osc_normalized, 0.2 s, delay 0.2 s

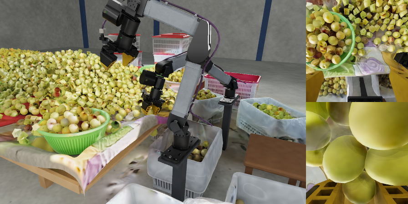R 272 164 386, 15 29 -94, -47 -82 -33, 33. L 271 396 670, 47 0 -88, 0 -100 0, 93. Camera -302 1019 823, 51 -79 -34, -84 -54 0

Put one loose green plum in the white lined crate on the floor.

[-0.012, -0.028, 0.162, 0.076, -0.037, 0.000, 0.36, 0.000, 0.000, 0.000, 0.000, 0.000, 0.000, -1.00]
